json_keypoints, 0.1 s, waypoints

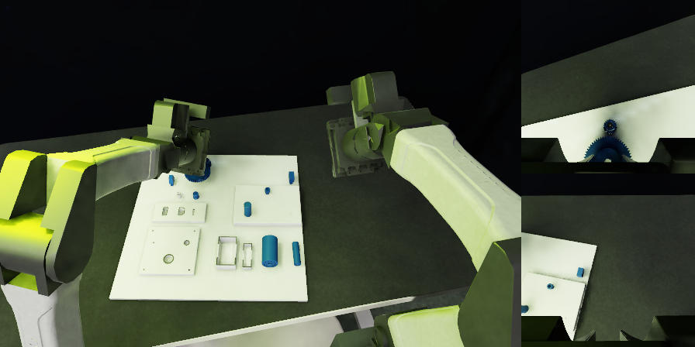R 317 -250 156, 63 1 -77, 0 -100 -1, 29. L 475 39 58, 68 -31 -67, -43 -90 -2, 30. Camera -115 1 703, 64 -13 -76, -19 -98 0
{"right": {"points": [240.6, -250.8, 248.9, 316.6, -225.5, 156.2, 316.6, -274.4, 155.9]}, "left": {"points": [393.2, 75.7, 137.9, 464.0, 16.0, 57.6, 485.4, 61.2, 58.4]}}

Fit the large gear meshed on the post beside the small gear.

{"right": {"points": [240.9, -250.6, 249.2, 316.9, -224.4, 156.7, 317.1, -274.5, 156.2]}, "left": {"points": [398.7, 72.3, 126.4, 476.3, 25.6, 47.1, 484.9, 43.6, 47.4]}}
